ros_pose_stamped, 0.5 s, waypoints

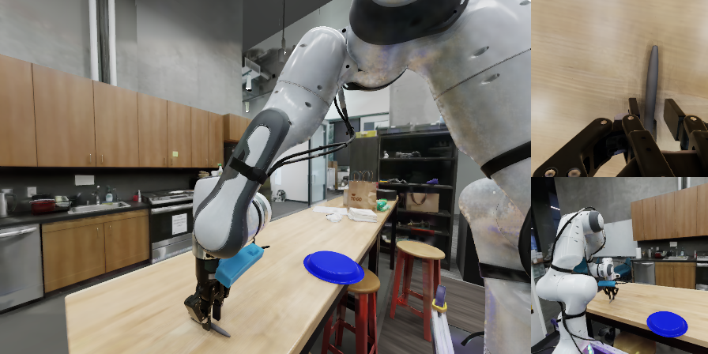R 503 142 21, -1 1 -100, -18 98 1, 31. Camera 151 391 393, 61 -79 -6, -79 -62 2
pose: {position: {x: 0.5028, y: 0.1423, z: 0.0212}, orientation: {x: 0.091, y: -0.996, z: -0.004, w: 0.002}}
gripper: {position: 0.0310}

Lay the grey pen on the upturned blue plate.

pose: {position: {x: 0.5089, y: 0.1440, z: 0.0156}, orientation: {x: 0.088, y: -0.996, z: -0.003, w: 0.001}}
gripper: {position: 0.0309}
